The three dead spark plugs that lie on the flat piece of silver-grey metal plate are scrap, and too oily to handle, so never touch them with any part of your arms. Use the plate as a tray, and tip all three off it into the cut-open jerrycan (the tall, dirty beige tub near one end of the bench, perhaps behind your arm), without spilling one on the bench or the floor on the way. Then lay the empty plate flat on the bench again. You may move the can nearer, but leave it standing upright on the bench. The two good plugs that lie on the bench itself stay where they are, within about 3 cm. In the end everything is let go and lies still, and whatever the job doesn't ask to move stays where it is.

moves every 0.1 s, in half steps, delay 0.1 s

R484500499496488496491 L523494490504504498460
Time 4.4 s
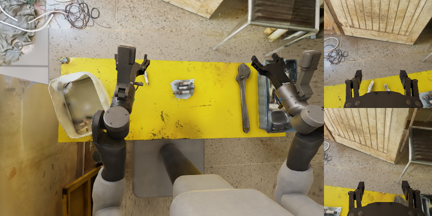C598 R614656297490557582599499513072e637649172 L501659297514558580599498484072e480652171

R468502495493476493491 L546486480506506495460
R464502497493470491494 L563484469509510493468
R466506497493470491500e572464532 L563484465511512493487
R474506498495478494500e560466527 L551492470508508495500
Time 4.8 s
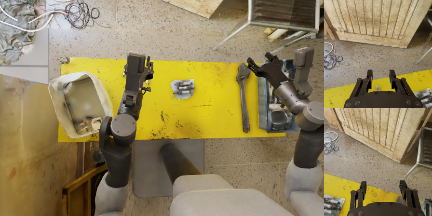C598 R608657296479561576595496530064e645645176 L510656293520552583598495479031e481651166

R476506498497478492500 L549494466508508495500
R468508497495472490500 L556492458511512493500e480482452
R474506498495476492500 L547496464508512495500e475482460
R474506500497476492500 L541500459508512497500
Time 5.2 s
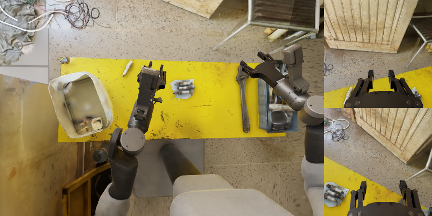C598 R602658295470565569588492546064e656638182 L520653286529545585596492472029e480649157

R468512497495472490500 L548498452512512495500
R476510498497478490500e539456537 L542504455510510497500
R476510498497478492500e537454537 L538510449510512497500
R472516498497472490500 L539508441514516497500
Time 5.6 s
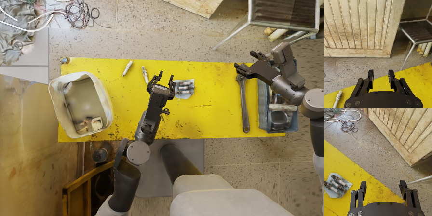C598 R596660294462569561578488561064e663631189 L529652278536536586593493464029e476644147

R476512498497478490500 L533514446510514499500
R478512498497478490500 L527518444510512499500
R472516498497472490500 L525520436516514499500
R480514500499478490500 L521526444510514501500
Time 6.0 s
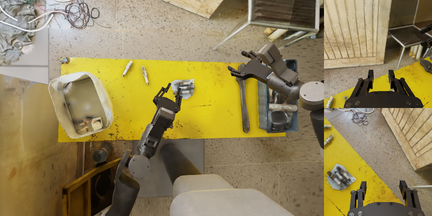C598 R590663294456573552565485575064e667624196 L535653268545524586589497455029e470636138

R478514498499478490500 L515530443510514503500
R472518496497472490500 L511526437516514501500
R480516498499478490500e501474536 L511532443510512503500
R480516500499478490500 L505536444512512505500
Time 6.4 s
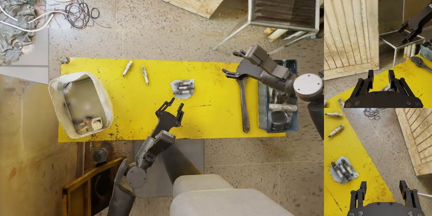C598 R585666293453577543549482585064e667620204 L538657256553516583584503446029e465628132

R476520496499472488500 L503534438518512503500
R478514498499478490500 L500536446512510505500
R478516498499478490500 L496538450512510505500
R474520498501472490500 L493538443518512505500
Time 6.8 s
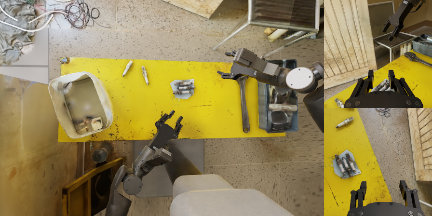C598 R581670292453582533530479593064e665616211 L539662244560506580579513440029e462623130

R480518498501478492500 L494540453511510507500
R482520499499478490500 L492538455511508507500
R476522498501472488500 L488538447517510507500
R480516498501478490500 L490538457511508507500
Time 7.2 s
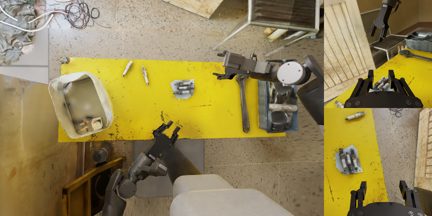C598 R577674292453584526513478597064e662614217 L538668235565500576573523436029e461622129

R482520499501478490500 L487540463513508509500
R478524498501470488500 L486542455521510510500
R482518497501478490500 L487536469513504507500
R486518501503478490500 L484536471513504509500
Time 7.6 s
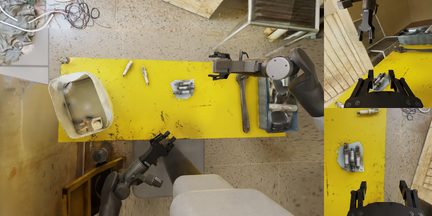C598 R572678291456588518494477597064e658613223 L536676225571496570567535435029e463623129

R480526498503470486500 L483542458521508512500e516518505
R484518499501480490500 L484536475511504509500e501512510
R486518499501480490500 L488534477511504509500
R484528499503470486500 L489542463521508512500
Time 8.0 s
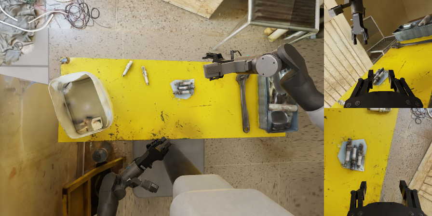C598 R569682291461591512474476594064e652611229 L534683217576492565560549436029e467627130

R476532496503464486500 L483554464523506514500e523530516
R482532497505464484500 L480552474523504516500e498526530
R484532499505466484500 L486548471523508516500
R482532499505464484500 L490548473523508516500
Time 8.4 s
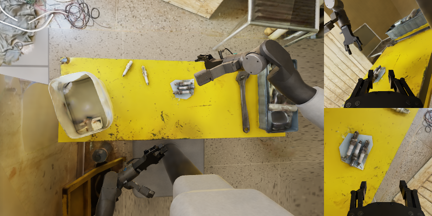C598 R565688290467594507451477584064e645611234 L531692210580490560551564443029e470631133

R486532499505464484500 L494548477523506516500e466520551
R486532499505466484500 L496546478523506516500e463518555
R488532499507466485500e460480525 L502546476523510518500
R488530499507464487500e462480523 L501544482523508518500
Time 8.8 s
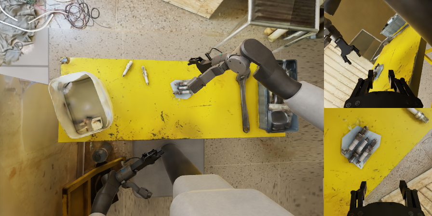C598 R562695289476597503429480567064e637610239 L530702205583490555540579453029e466635141

R494530501507464485500 L503542488525506518500
R494532501509466485500 L507542491525506518500
R492530499509466487500 L510540495523504516500
R492530499509464487500 L512538497523504516500e495518542
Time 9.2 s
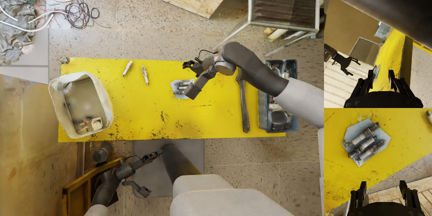C598 R560701289485599504412485545064e629608242 L531711202587492549527591467029e467640148

R494530501509464487500 L516536495523506518500
R496530500509466487500 L518536497525506518500
R498528500509468487500 L520530504523504516500
R498522500507472489500 L520524506519504514500
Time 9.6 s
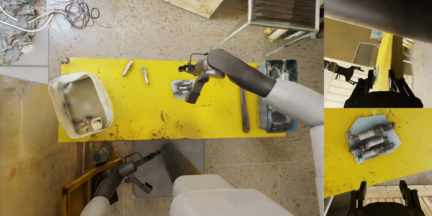C598 R558707289493599508402491520064e623608244 L534718202589496546513598483029e467643155

R498518500505478490500 L518520505515502511500
R500514502504484494500 L514516505511502509500
R500510502504486496500 L512512505507502507500
R502510500504486494500 L512510505507500507500
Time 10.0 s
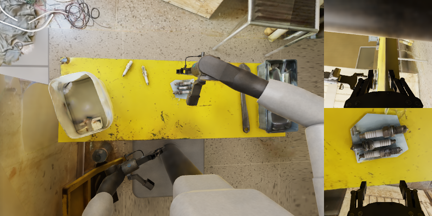C598 R558711289497599511400496505064e619608244 L537722203590498544505600493029e469645158

R498510500504488494500 L512510505509500507500
R498508500502488496500 L512510505510500505500
R500508500502488496500 L509510507508500505500
R502504502502494498500 L506504502
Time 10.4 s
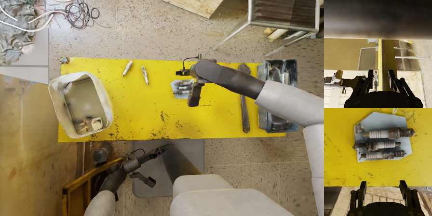C598 R558713289499599514400500495064e617608244 L539724204590500544501600500029e471646159

R500502500
hold
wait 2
R503512492
R503526484
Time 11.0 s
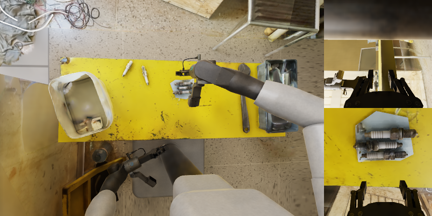C598 R558713289499599514400500494064e617608244 L539724204590500544500600500029e471647159

R503536484
R501536490
R500530496
R500524496
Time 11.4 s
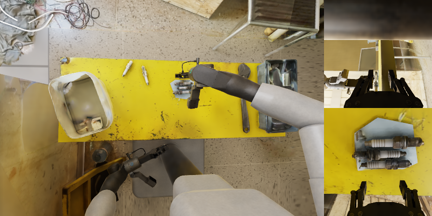C598 R559719288499599514400500494064e616611243 L540724204590500544500600500029e471647159

R500516498
R498514498
R498516498e495520492
R500514496e497520490
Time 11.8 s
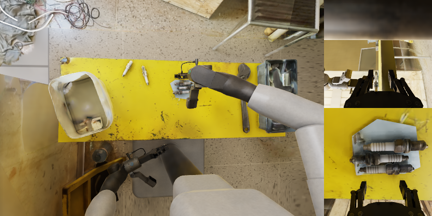C598 R559722288499599514400500494064e615613242 L540724204590500544500600500029e471647159

R499512494
R500508498
R498506498
R496506498
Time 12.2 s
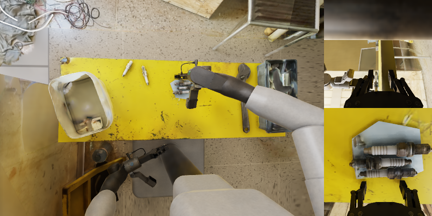C598 R559724287499599514400500494064e614615241 L540724204590500544500600500029e471647159

R498506498
R500504498
R500504498
R500504498
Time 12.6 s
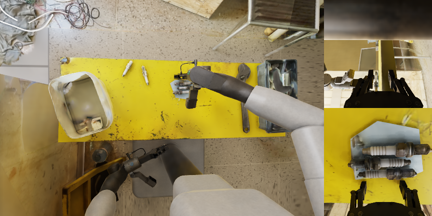C598 R559725288499599514400500494064e614616241 L540724204590500544500600500029e471647159

R500504498
R500504496
R500504496
R498504496
R498504496
R500504496
R500504496
R500504496
R498504496
R498504496
R499500494
R497498490
R499498488
R501500490
R503500490
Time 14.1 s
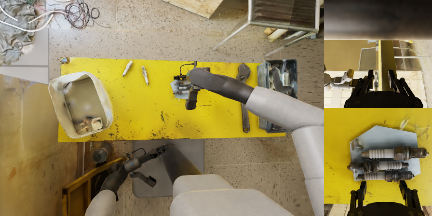C598 R558724286499599514400500494064e615616241 L540724204590500544500600500029e471647159

R503500488500504500500
R503500484
R502500480498504500500
R500500480
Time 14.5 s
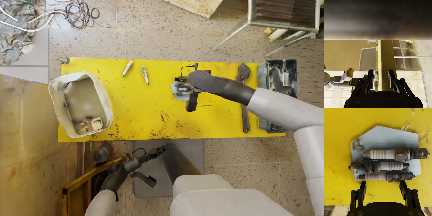C598 R559724284499599514400500496064e617616240 L540724204590500544500600500029e471647159

R499500482500504500500e513514491
R501500482500506500500e515516489
R500502480498506502500
R499500482
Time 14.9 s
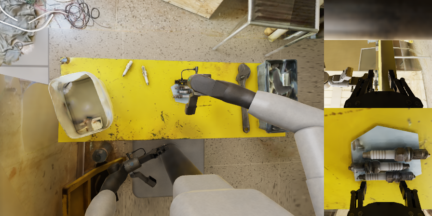C598 R559724281500599514400500499064e619618239 L540724204590500544500600500029e471647159

R501500482500504500500
R500500480500506500500
R500500480
R500500480498504500500
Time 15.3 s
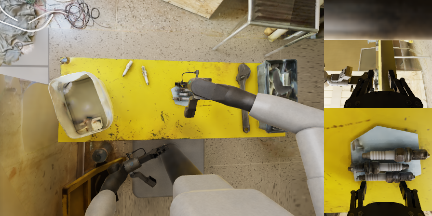C598 R560725277500599515400500502064e621618239 L540724204590500544500600500029e471647159

R501500482498506500500
R499500482
R499500482500504500500
R500500480500504500500
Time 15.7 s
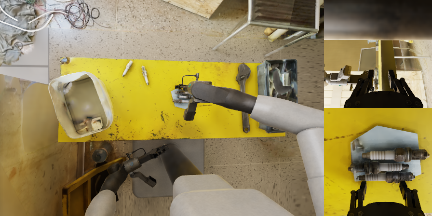C598 R560725274501599514400500505064e622619238 L540724204590500544500600500029e471647159

R500500480500504500500
R501500482500504500500
R501500482498504500500
R501500488
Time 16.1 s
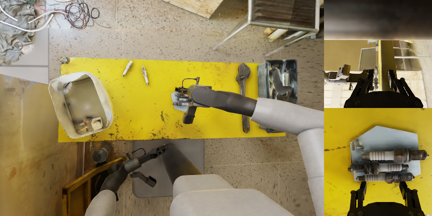C598 R560725271501599514400500508064e624620237 L540724204590500544500600500029e471647159

R499498488500504500500
R499498486
R499500486
R501500490498502500500
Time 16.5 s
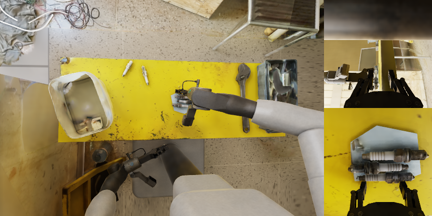C598 R560724269501599514400500509064e625620237 L540724204590500544500600500029e471647159

R501500490
R501500492
R500500494
hold
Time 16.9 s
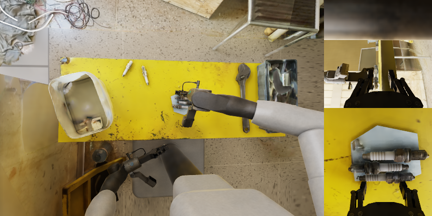C598 R560724267501599514401500510064e625620237 L540724204590500544500600500029e471647159

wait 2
R500500498498502500500
R498500496
R499500494498502500500
R499500492496502502500
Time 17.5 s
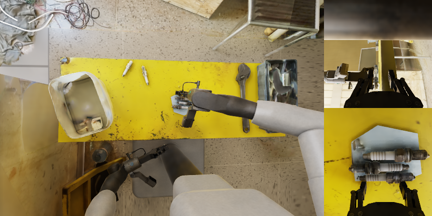C598 R560724267502599513401500511064e625621236 L540724204590500544500600500029e471647159

R499500490
R499500490496504502500
R497500488e498492506
R499500488496504500500e497490508
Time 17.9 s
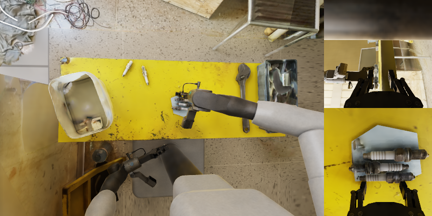C598 R560725265501599510401500513064e626621236 L540724204590500544500600500029e471647159

R501500488
R499500490498502500500
R499500488496502500500
R499500488496504502500
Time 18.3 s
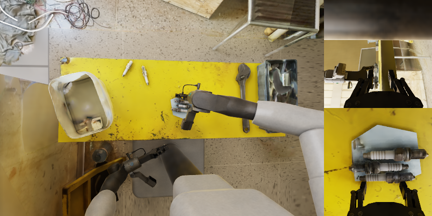C598 R560725263501600509401500515064e625620237 L540724204590500544500600500029e471647159

R499500488
R499500488496504500500e498490506
R497500488e495488508
R499500492498502500500
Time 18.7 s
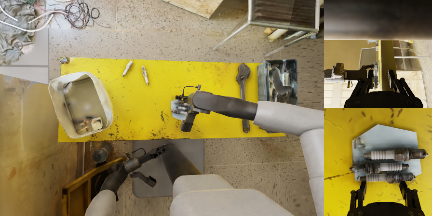C598 R560725260501600506402500518064e626620237 L540724204590500544500600500029e471647159

R499500490496502502500
R499500488
R499500488496504502500
R497500488
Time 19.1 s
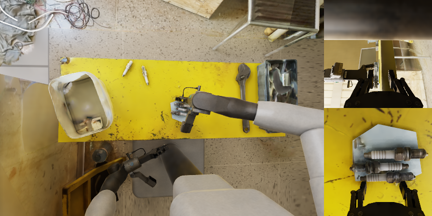C598 R560725258501600504402500519064e626619237 L540724204590500544500600500029e471647159

R499500488498504500500e498492506
R499500486498504500500e497490508
R499500488
R497500488498502500500
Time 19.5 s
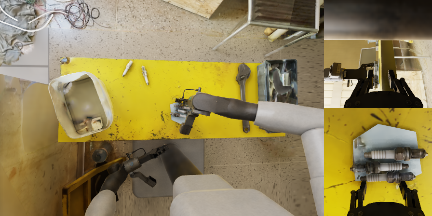C598 R560725255501600502402500522064e626618238 L540724204590500544500600500029e471647159

R497500488
R497500488500502500500
R497500486500502502500
R499500486500502500500
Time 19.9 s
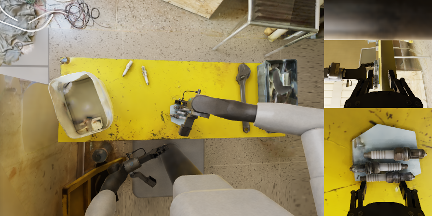C598 R559725253500600502403500523064e626618238 L540724204590500544500600500029e471647159

R499500488500504500500e498492506
R497500486e495490508
R499500490
R499500492498502500500
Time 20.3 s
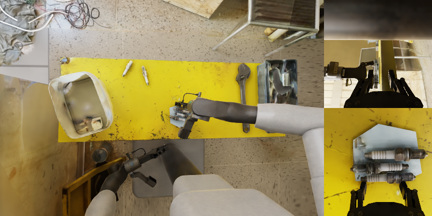C598 R559725251500600502403500525064e626618238 L540724204590500544500600500029e471647159

R498500496
hold
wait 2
R502500500498500500508
R506500502496500502508
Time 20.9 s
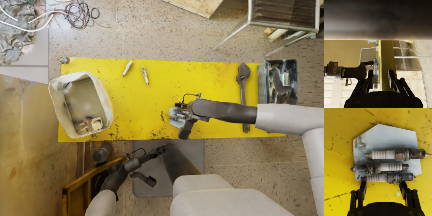C598 R559725250500600501403500526065e626618238 L540724204590500544500600500029e471647159

R508500501494502501506
R510500501496502502500
R506500499
R502500496
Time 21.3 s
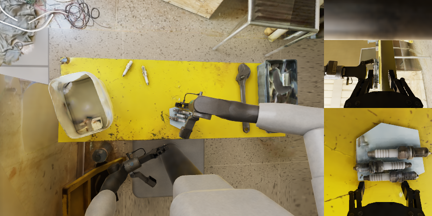C598 R561725250500600498404500527071e627618238 L540724204590500544500600500029e471647159

R499500492500502500500
R499500488
R497502484498502500500e498494504
R497502482498504500500e498494504
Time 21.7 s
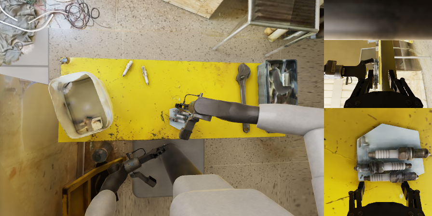C598 R560725248499600498404500528071e627618238 L540724204590500544500600500029e471647159

R497500486
R497500484500502500500
R497500482
R498500480500502500500
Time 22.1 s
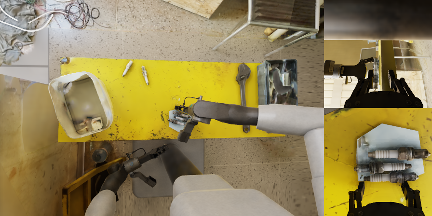C598 R559725245499600498405500531071e627617238 L540724204590500544500600500029e471647159

R499502482500504500500
R499502482
R499502482500502500500
R497500482500504500500
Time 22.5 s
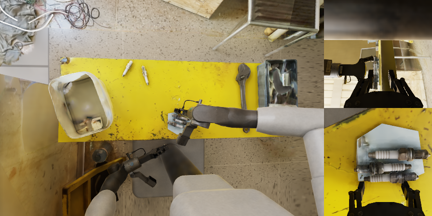C598 R559725242499600498406500533071e627618237 L540724204590500544500600500029e471647159

R501502488
R499502488e496494506
R499500488e496492506
R499500488500500500500
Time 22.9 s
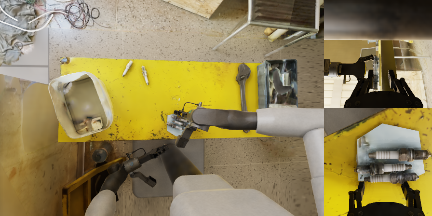C598 R558725240499600498406500535071e627618237 L540724204590500544500600500029e471647159

R499500490
R499500492500502500500
R499502492
R500502496
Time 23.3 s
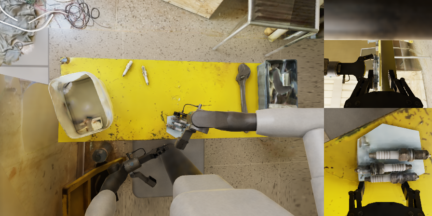C598 R558725238499600498407500536071e627618237 L540724204590500544500600500029e471647159

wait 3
R500500496
R499500494500502500500
R497500490
R495500488
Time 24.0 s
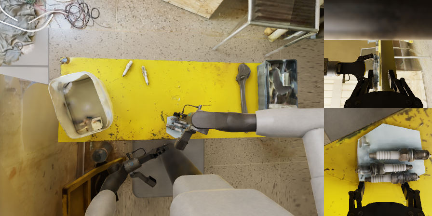C598 R558725237499600498407500537071e627619237 L540724204590500544500600500029e471647159

R493500483498502500500
R493500483
R494500481
R494500481500502500500
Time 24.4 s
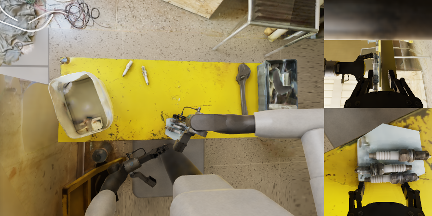C598 R557725235499600498407500538071e626619237 L540724204590500544500600500029e471647159

R494500481
R494500481
R494500481500502500500
R494500481
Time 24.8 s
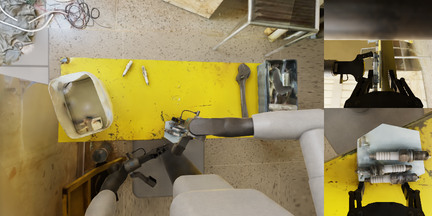C598 R556725231499600498408500539071e625620237 L540724204590500544500600500029e471647159

R495500484e494496503
R495500488e494496505
R502498502
R505496510
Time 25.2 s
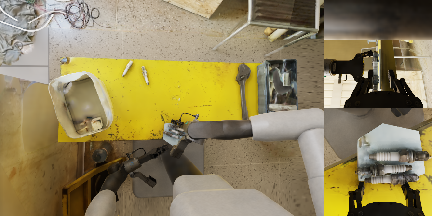C598 R555725229499600498408500540071e625620237 L540724204590500544500600500029e471647159

R518488524502500500500
R527478536506498499500
R543474544508496499500
R553476542508494499500
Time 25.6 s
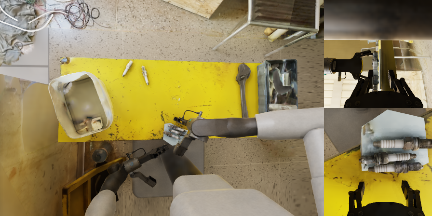C598 R559722233500600500408500539071e628617238 L540724204590500544500600500029e471647159

R557480539506496497500
R557478537506496499500
R561478535506496499500
R561480533506496499500
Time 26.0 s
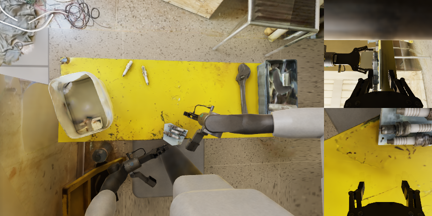C598 R570718240501600504406500535071e637611238 L540724204590500544500600500029e471647159

R559478533506496499500
R563478533506496499500
R558478531506496499500
R558472529506498497500
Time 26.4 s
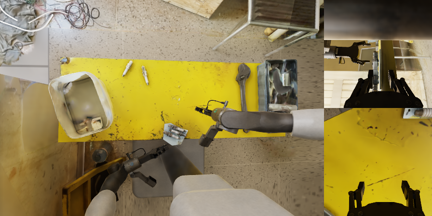C598 R583714246502600507405500532072e647604236 L540724204590500544500600500029e471647159

R560468529506496499500
R558468529506496499500
R560452529508496497500
R562434529508494497500
